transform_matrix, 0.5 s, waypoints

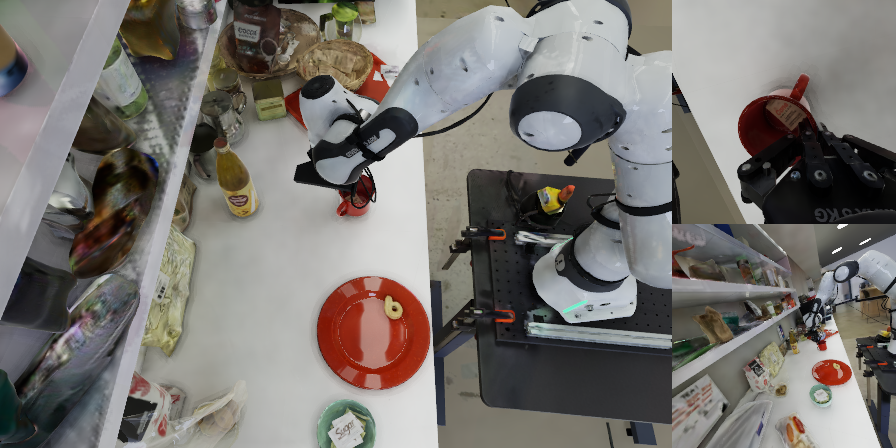R 526 -212 62, -17 5 -98, 96 -22 -18, 7. Camera 496 369 1008, 3 -45 -89, -100 -8 0
matrix: 0.224 0.959 -0.172 0.526 0.975 -0.219 0.046 -0.212 0.007 -0.178 -0.984 0.062; gripper: 0.007

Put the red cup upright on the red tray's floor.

matrix: -0.165 0.971 -0.170 0.492 0.986 0.163 -0.026 -0.257 0.002 -0.172 -0.985 0.107; gripper: 0.000
